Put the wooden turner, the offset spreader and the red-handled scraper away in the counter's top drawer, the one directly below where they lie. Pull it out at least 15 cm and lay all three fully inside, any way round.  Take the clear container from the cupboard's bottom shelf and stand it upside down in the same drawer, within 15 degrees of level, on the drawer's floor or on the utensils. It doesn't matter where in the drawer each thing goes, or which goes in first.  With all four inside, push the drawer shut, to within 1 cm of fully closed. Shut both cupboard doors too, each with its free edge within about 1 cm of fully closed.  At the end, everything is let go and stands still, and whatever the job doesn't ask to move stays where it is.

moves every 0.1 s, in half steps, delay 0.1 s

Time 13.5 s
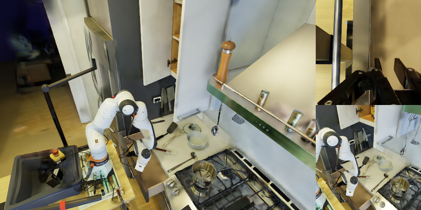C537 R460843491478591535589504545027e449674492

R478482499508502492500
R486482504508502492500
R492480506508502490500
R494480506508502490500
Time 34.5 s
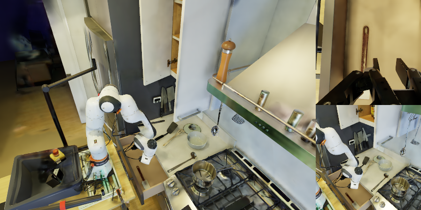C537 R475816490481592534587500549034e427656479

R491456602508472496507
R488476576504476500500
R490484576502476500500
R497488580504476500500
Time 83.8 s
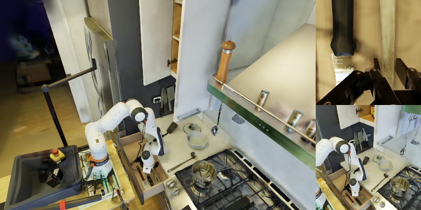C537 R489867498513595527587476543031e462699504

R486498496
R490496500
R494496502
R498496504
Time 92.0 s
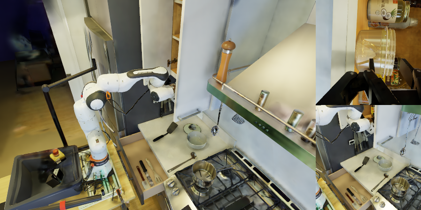C537 R562670544575514565509401511045e407650476

R510478492483494525500
R514490500487496520500
R518502509493496516500
R522514515498498512500
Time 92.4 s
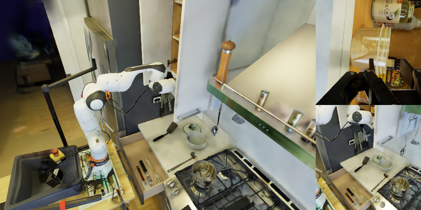C537 R563665544572526564518403519045e407650476

R527522517498498510500
R531522519498498508500
R529520519498498506500
R527516519
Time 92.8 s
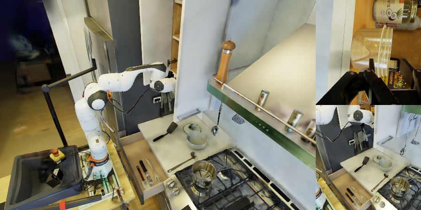C537 R565667545571528564520404520045e409651477

R525514519
R523514521
R521512521
R517512519
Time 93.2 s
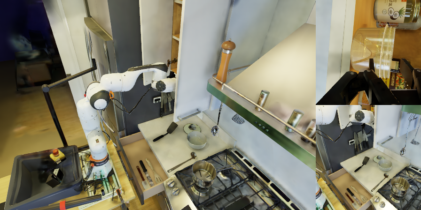C537 R568668546571528564520404520045e412651478

R514510514
R512508512
R510508510
R508508510
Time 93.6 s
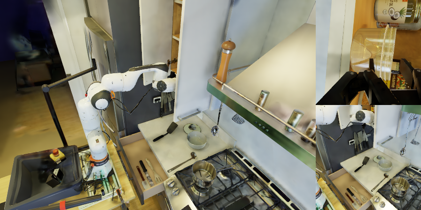C537 R569668547571528564520404520045e413652479

R506508508
R506506506
R504504502
hold
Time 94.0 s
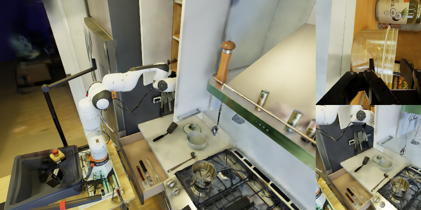C537 R570669549570530565522405520045e414652480

hold
R498498496
R498498496
R498500496
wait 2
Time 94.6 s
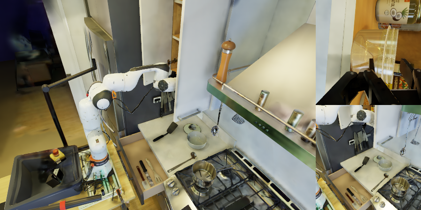C537 R570669549570530565522405521045e415652480

hold
hold
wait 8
R496500500500500500460
R496500500500500500460
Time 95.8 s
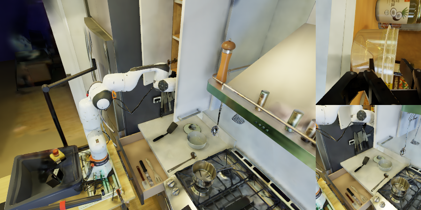C537 R570669549570530565522405520044e415652480

R496500500500500500460
R498500498500500500468
R498502498500500500478
R500506498500500500482
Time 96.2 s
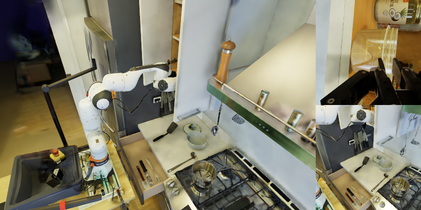C537 R570668549570530565522405520019e414652480

R500504500500500500482
R500504500500500500482
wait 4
R496500498
R492498496
R486498494
R480498491
R480498489
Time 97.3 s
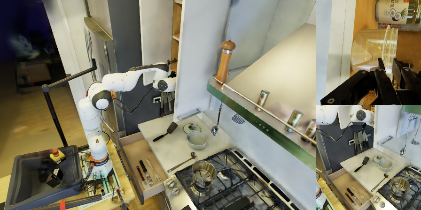C537 R569669548570530565522405520019e414652479

R478498489
R478498489
R478498489
R484498491
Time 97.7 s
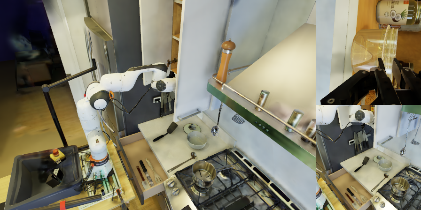C537 R566669547570530565522405520019e411651478

R490498496
R496498498
hold
hold
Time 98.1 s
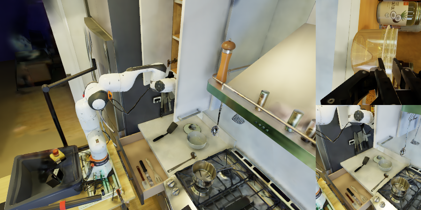C537 R565669546570530565522405520019e410651477

hold
R500498500500500498527
R500498500500500500527
R500498500500500500527
R500496500500500500517
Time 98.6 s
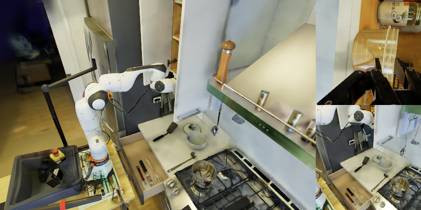C537 R565669546570530565522405521032e410651477

R502492500500500498508
R502492500
R502492500
R502494500
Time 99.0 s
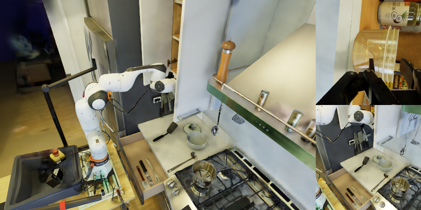C537 R564669546570530565522405521045e409651477

R502496500
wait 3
R492496492
R483492481
R477496477506502496540
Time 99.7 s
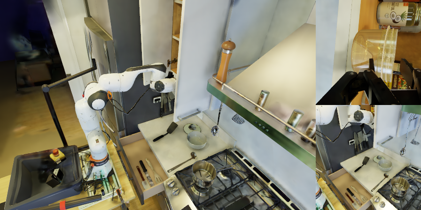C537 R564668546570530565521405521045e409651477

R473504475508502492540
R477518481512502486540
R482528487515502484531
R488532492515504482522
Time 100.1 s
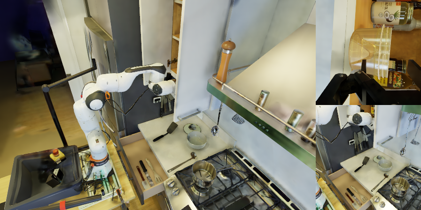C537 R562667544572522566516402515071e407650476

R490532494515504480513
R492530498517502479500
R492528500517500479500
R492520498511500484500
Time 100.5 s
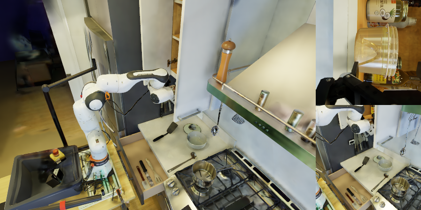C537 R562671544575508565507400505088e406650475

R494518496510500486500
R494514498513500484500
R494514498512498486500
R496520494513500484500
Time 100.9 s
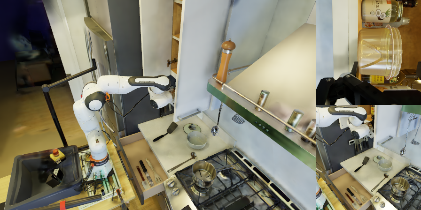C537 R561674544576498565499400499088e407650475

R496522492513500484500
R496520494513500484500
R498516494508500490500
R498512494504498494500
